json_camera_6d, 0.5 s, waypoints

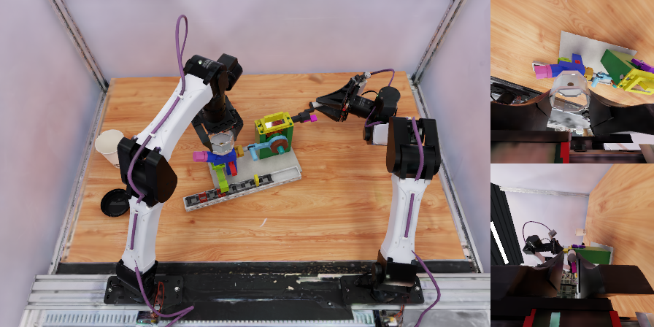R 225 -183 1038, -90 -38 23, 3 46 89, 25. L -65 -62 942, -4 40 92, 87 -43 23, 66. Camera 955, -4 -51 -86
{"right": {"position": [0.225, -0.183, 1.038], "rotation": [0.445, -0.800, 0.403, 0.027, 0.462, 0.886], "gripper": 0.025}, "left": {"position": [-0.065, -0.062, 0.942], "rotation": [-0.487, -0.809, 0.329, 0.872, -0.432, 0.229], "gripper": 0.066}}

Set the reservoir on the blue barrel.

{"right": {"position": [0.224, -0.183, 1.039], "rotation": [0.445, -0.799, 0.404, 0.027, 0.463, 0.886], "gripper": 0.024}, "left": {"position": [-0.066, -0.062, 0.941], "rotation": [-0.482, -0.813, 0.327, 0.875, -0.429, 0.222], "gripper": 0.056}}
